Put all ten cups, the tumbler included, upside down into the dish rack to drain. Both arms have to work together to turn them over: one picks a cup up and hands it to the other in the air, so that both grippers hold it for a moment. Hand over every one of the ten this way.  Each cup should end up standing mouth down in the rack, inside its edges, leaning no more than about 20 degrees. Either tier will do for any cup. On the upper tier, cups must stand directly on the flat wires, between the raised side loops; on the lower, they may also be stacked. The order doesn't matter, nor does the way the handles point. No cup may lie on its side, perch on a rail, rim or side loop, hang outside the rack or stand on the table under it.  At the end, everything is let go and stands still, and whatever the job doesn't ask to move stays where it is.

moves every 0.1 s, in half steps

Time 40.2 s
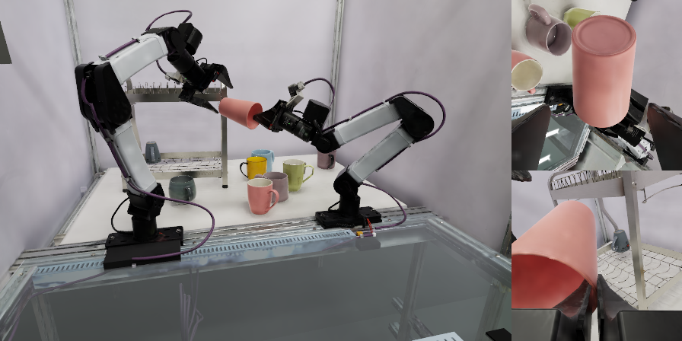C517 R502535522423462550545522586004 L476524514542564564547424545090

hold
hold
R500504500
R500506500
R500504500
R501504502
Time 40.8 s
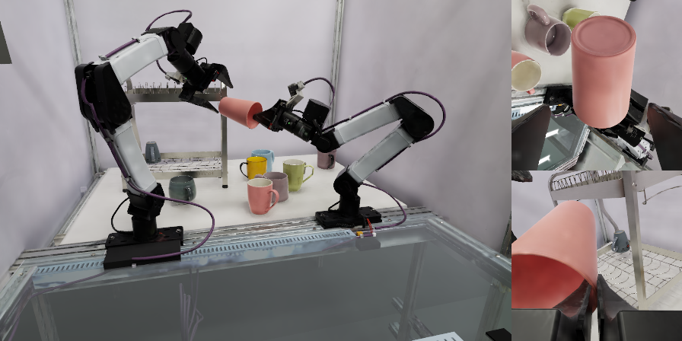C517 R502535522422462550545522586004 L476523514542564565546424545090

hold
hold
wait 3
L514500515503498498500
L527500527508496494500
L539516543508496494500
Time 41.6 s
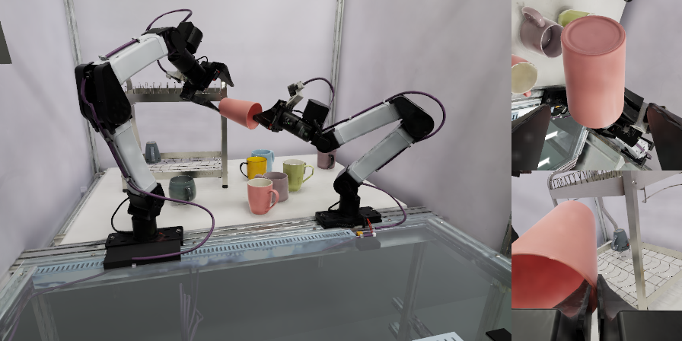C517 R502536522422463551546522586004 L477522515543561566546422542090

L545536551503496495500
L538544549
L533544545
L527538537497496500500
L521534530
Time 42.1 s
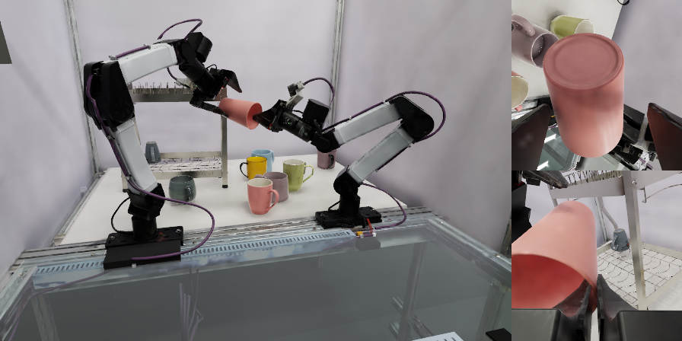C517 R502536522422463551546522586004 L483528522544560567545421541090

L518534526
L513532520493498501500
L510530515491498502500
L510532513491498502500
L507532509491496502500
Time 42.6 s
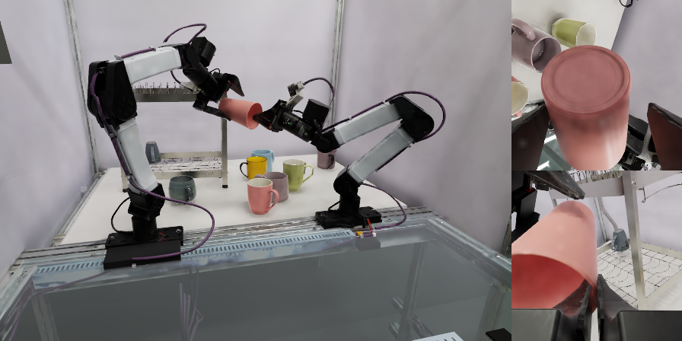C517 R502536522422463551546522586004 L484531524543561567546421542090

L506528508493496501500
L504528505491496502500
L502528503491498502500
L502526503491498502500
L502526503491498502500
L503524500491496502500
L502522499491496502500
L502522499491496502460
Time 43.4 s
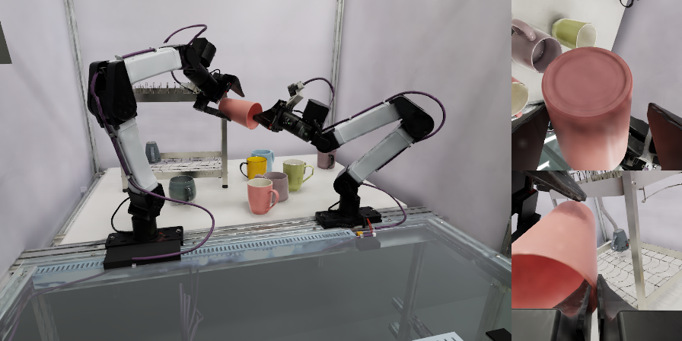C517 R502535522423462551546522586004 L484531524543561567546422542085

L502522499491498502460
L502522499491498502460
R496504498 L504518502493498501460
R496504498 L504518502493498501460
R498504497 L504518502493498501460
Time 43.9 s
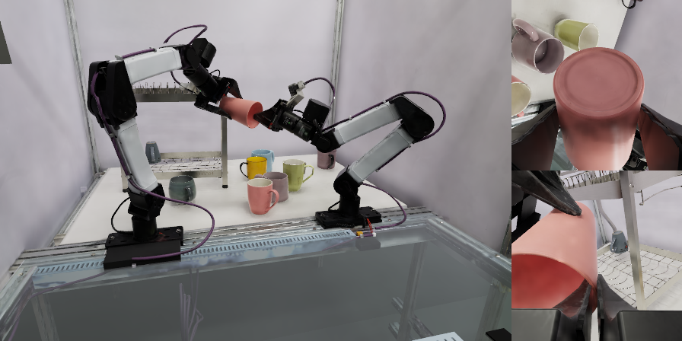C517 R502535523423462552546522586004 L484532524542562566546422543070

R499504498 L503518500493498501490
R499504498 L503516500493498501490
R499504498 L503516500493498501490
R498502497 L503514500494498499490
R498500497 L502512499
R496498495 L503510498
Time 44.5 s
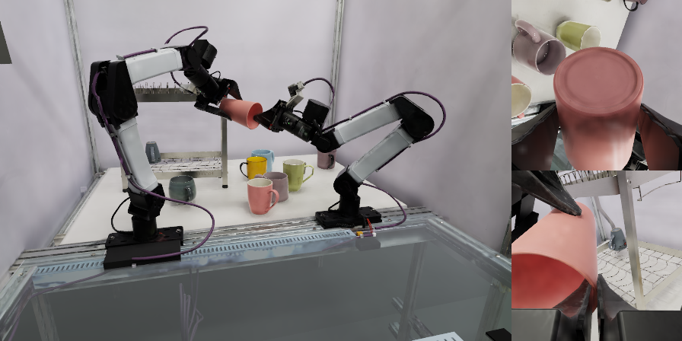C517 R502536523423463553547523585004 L484533525541563566546423544070

R499496496 L503508498
R499494496 L503504498
R499492496 L503504498
R499492496 L503502498
R499492496 L503502498
R500502503503502498496 L496500498501500502490
R503512510501506494496 L490496500502498503490
R504522518500510490524 L486494501504496505490
R504532525497514487524 L480490503505494506490
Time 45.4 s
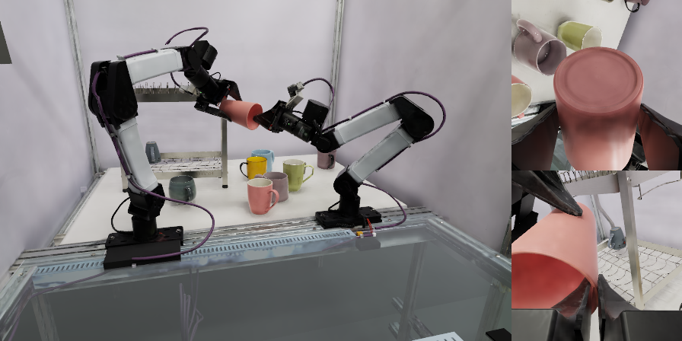C517 R502536523423464552547522585015 L484534525540564566546424546070

R517534515496514488521 L477490506505496506490
R529538508494514489500 L473480508508496504490
R548548506487516487500 L464472516511496504490
R559558504479518483500 L456468522512498503490
R546574530467524475500 L445460528516498508490
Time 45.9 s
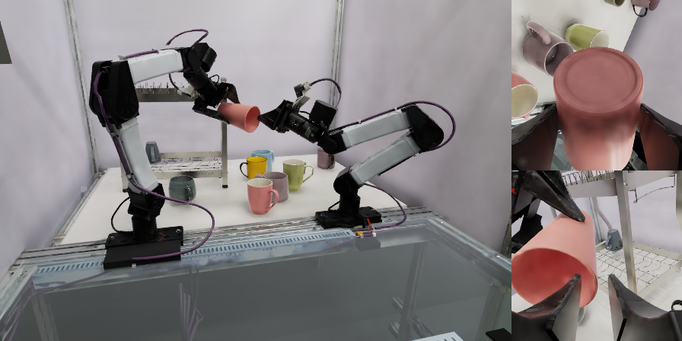C517 R509535521424461552548520585027 L481537526538566565546426550070

R529596556454528465500 L444450526521502511490
R507618583444532455500 L448430518529506521490
R506614595440536456500 L448408515538508526490
R510600594439538461500 L445390510546508535490
R515594587439536464500 L437390511549506540490
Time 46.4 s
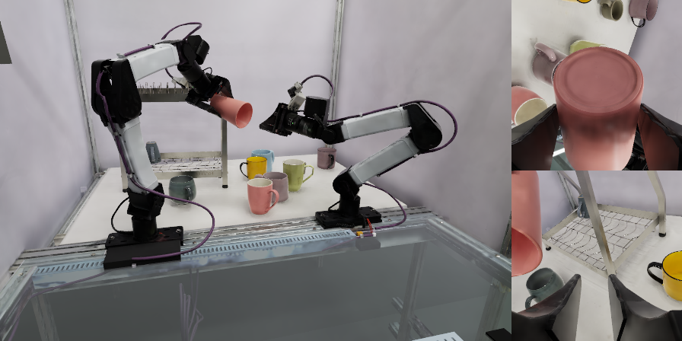C517 R509546532426490567562527573027 L475530529533563570554427541070

R521588585441538467500 L429394510550502547490
R524584583443538469500 L428398508550500547490
R524580576444536470500 L427398507549500550490
R524576573445534469500 L428396506549500550490
R526572566447532471507 L430392504551500549490
